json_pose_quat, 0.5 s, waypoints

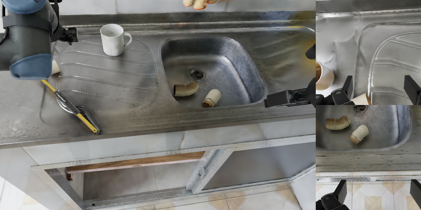R 371 -388 252, 48 2 -87, -1 -100 -3, 87. L 719 200 203, 60 8 -79, 3 -100 -8, 73. Camera 90 1 663, 59 -15 -79, -15 -99 7
{"right": {"position": [0.371, -0.388, 0.252], "rotation": [0.013, -0.968, 0.007, -0.250], "gripper": 0.087}, "left": {"position": [0.719, 0.200, 0.203], "rotation": [0.042, -0.947, 0.000, -0.317], "gripper": 0.073}}

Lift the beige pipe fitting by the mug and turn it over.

{"left": {"position": [0.697, 0.313, 0.204], "rotation": [0.065, -0.909, -0.163, -0.377]}}
